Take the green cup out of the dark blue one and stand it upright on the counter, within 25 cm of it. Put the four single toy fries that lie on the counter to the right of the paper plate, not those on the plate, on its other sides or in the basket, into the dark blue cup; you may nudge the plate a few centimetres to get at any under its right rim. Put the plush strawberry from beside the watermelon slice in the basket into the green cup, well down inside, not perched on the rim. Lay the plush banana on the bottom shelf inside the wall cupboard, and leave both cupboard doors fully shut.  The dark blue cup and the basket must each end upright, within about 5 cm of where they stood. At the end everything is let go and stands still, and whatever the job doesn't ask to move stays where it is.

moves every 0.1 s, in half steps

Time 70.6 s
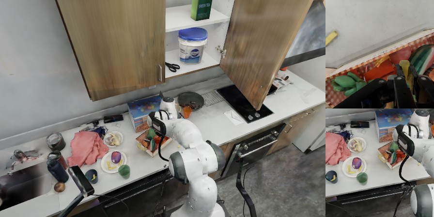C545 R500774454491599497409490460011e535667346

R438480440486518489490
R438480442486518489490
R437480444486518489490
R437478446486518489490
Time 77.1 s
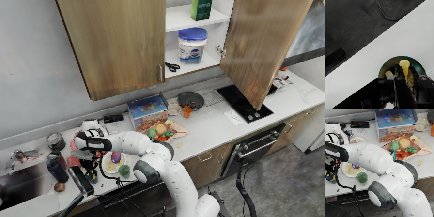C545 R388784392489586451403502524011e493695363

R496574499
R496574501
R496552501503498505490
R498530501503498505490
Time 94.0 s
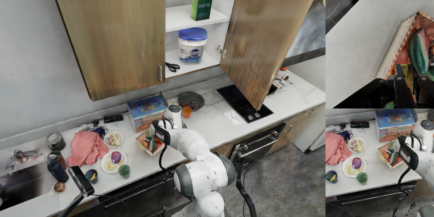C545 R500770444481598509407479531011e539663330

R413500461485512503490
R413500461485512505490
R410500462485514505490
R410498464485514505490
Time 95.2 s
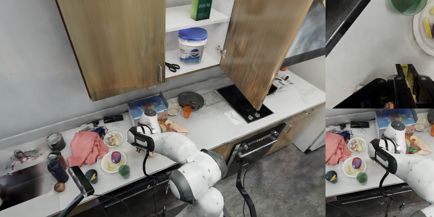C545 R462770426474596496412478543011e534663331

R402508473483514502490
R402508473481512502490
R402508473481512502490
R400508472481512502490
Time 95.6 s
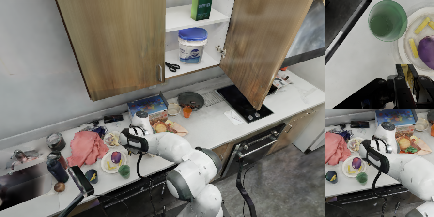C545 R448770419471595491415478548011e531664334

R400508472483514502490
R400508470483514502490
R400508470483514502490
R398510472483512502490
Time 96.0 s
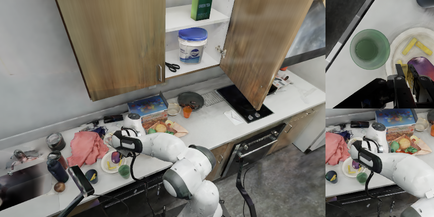C545 R434771413468594487417479552011e527665336

R397510474483512502490
R395510473483512502490
R395510473483514502490
R395512473483514502490
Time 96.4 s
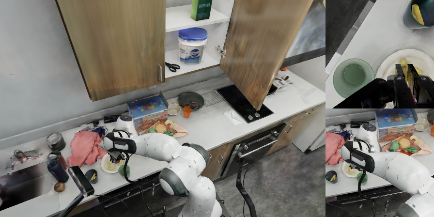C545 R423771408466592483419480555011e523667339

R395512473483514504490
R393512475483514504490
R393512475485514503490
R391514476485514503490
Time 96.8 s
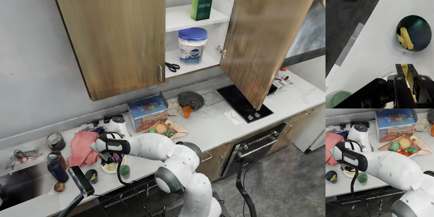C545 R409771401462590477422482559011e518669343

R391516476487514503490
R414516488489512502490
R422520490490512500490
R428520493490512500490
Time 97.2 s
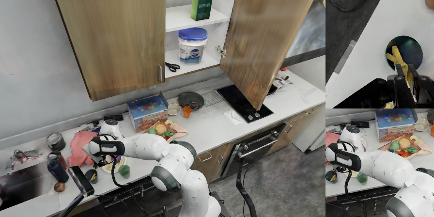C545 R398772396461588474423484562011e514672346

R428520493491512502490
R437520496491510502490
R447526498494510501490
R454530502494510501490
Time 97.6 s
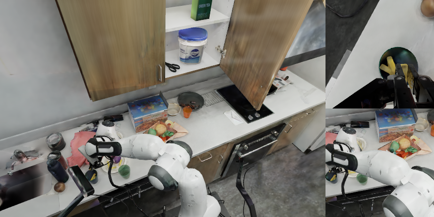C545 R392773394459587472424484563011e511674348

R460532503494510499490
R463530501494510499490
R463528501494510499490
R463526501494510501490
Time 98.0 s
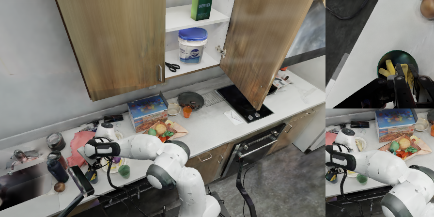C545 R390776394459586472425485564011e509675349

R465526502496510501490
R467526502496508499490
R470522503496508499490
R474518504496508499490
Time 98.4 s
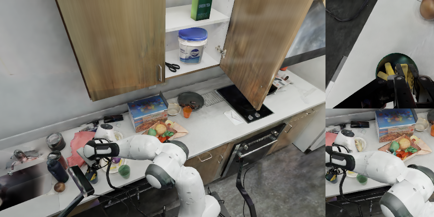C545 R389778393458586471425485565011e508676350

R476514505496508499490
R478512505496508499490
R478512505499508498490
R478512505499506498490
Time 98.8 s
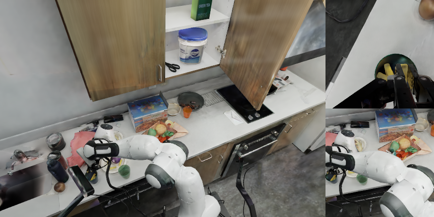C545 R388778393457586471426485566011e508676350

R480512506499506498490
R486510505
R494508507
R501504506
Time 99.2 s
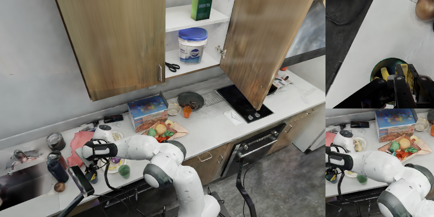C545 R385779393457585471428487568011e506678351

R505500505
R505498503
R506498499
R505498497
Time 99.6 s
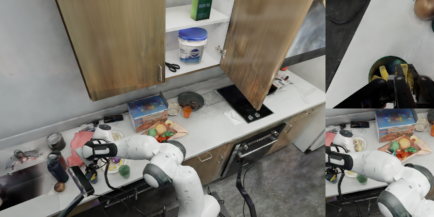C545 R385779394457586472428487568011e505678352

R505498497
R505498497
R504498499
R504498499
R504498499
R505498497
R505498497
R505498497
R505498497
R505500497
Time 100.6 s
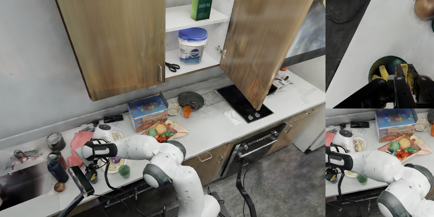C545 R385779394457586472428486568011e505678351

R505500497
R505502497
R505502497
hold
hold
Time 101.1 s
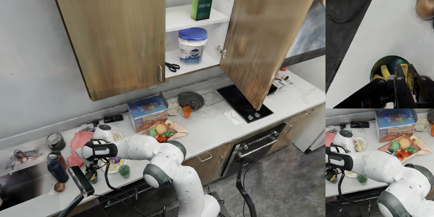C545 R386779394458586472428487568011e506678351

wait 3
R497514497
R496530493
R496550493
R491564496
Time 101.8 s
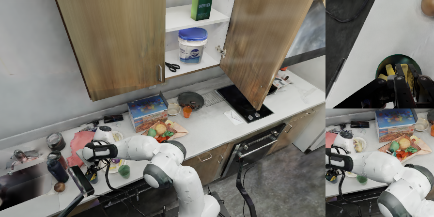C545 R387782392459587471427488568011e506678351

R485576503
R483580504
R480560506503498507490
R478538505502498509490
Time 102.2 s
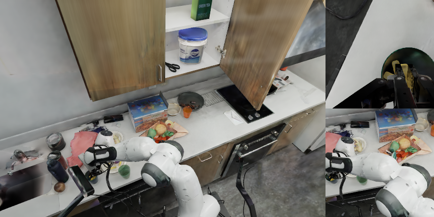C545 R388791392460587471428490568011e503680353

R476518505502498509514
R476506505500498508509
R477504503500498508509
R477504503500498508500
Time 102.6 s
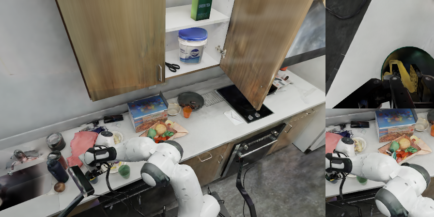C545 R388793392460587471427489568020e503681354

R479504503501498506500
R483506504
R488504505
R493502504
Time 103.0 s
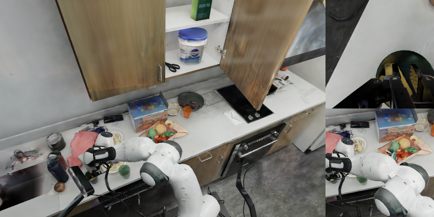C545 R386794392458586471427487567020e502682355

R497500503
hold
R517464508502494500500
R533432516504488499500
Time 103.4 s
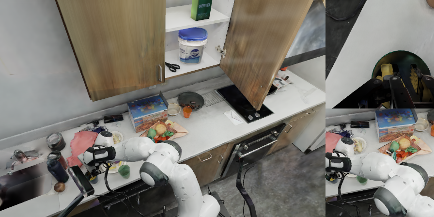C545 R385793394457586472427485567020e502682355

R560426526507476496500
R587430533510466492500
R605450541511462488500
R613468543511464488500
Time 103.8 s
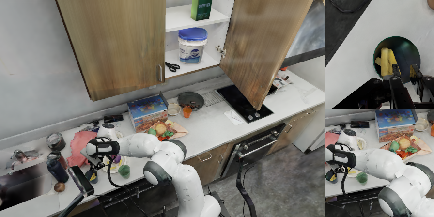C545 R392783399461587470418482554020e506679354

R614482541511462486500
R614488539513462487500
R614488539513460487500
R614486539513460487500
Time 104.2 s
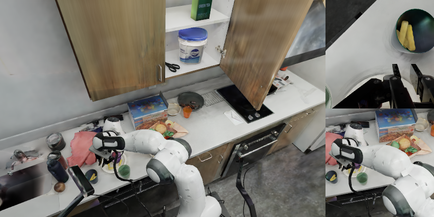C545 R405782407469590470409481537020e510678355

R614484539513460487500
R614484539513460487500
R614482539513460487500
R616482540514460485500
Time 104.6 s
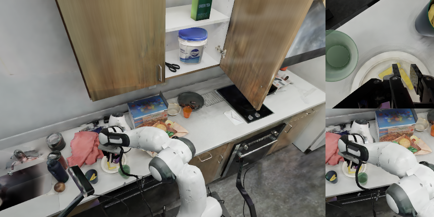C545 R418782414477593471403482517020e513676355

R616482540514460485500
R616482542513460487500
R616482542513460487525
R618482540511460486525
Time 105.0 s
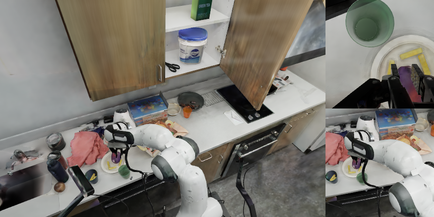C545 R431781422485595474401484496028e516675355

R618482538512460484523
R618480538514462485513
R618480538514462485500
R619480536513462487500
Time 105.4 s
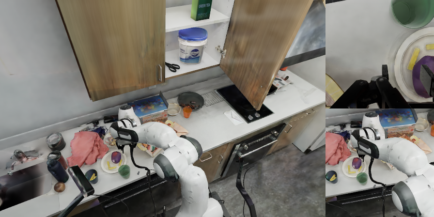C545 R442779429492597478403487478046e519674355

R621482535513462487500
R624482533512462484500
R624482531514462485500
R622482531514460485500
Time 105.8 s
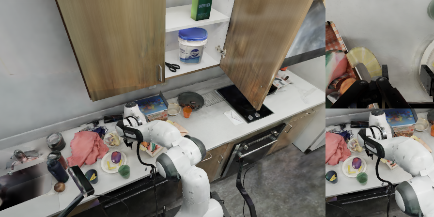C545 R457778438499599485410493457046e522673354

R620482530513460487500
R618482532515462487500
R617482536515466489500
R613484537515468489500
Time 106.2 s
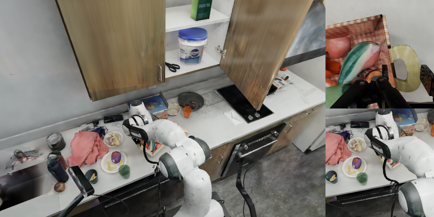C545 R470777444505599491420498441046e525671353

R589488523511478490500
R582490519511480490500
R574492517510482492500
R572492517510482492500
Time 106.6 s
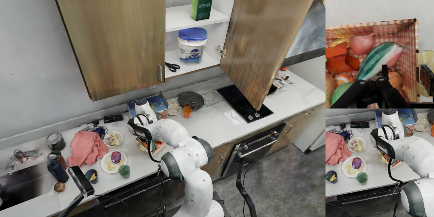C545 R478776449507600494426502432046e527670352

R567490514510484492500
R562494508510484492500
R554496505510486492500
R551498502510486492500
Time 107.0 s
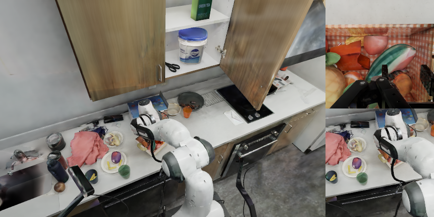C545 R483777452508600498432504427046e528670351

R549498501510488492500
R549498501510488492500
R549498501508488492500
R547498501508488494500
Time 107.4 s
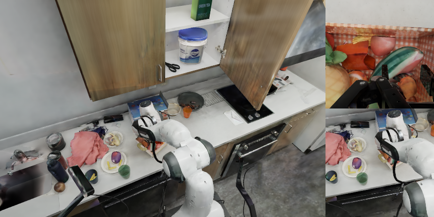C545 R485778453509600500435506424046e529670351

R541494499508492494500
R538492497506494493500
R532490493506496493500
R530490493505498495500
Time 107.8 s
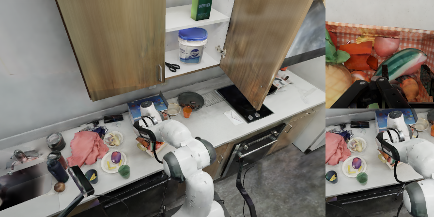C545 R487778454510600502438507422046e529670351

R530490493505498495500
R530490493505500495500
R527490492503500495500
R518494494
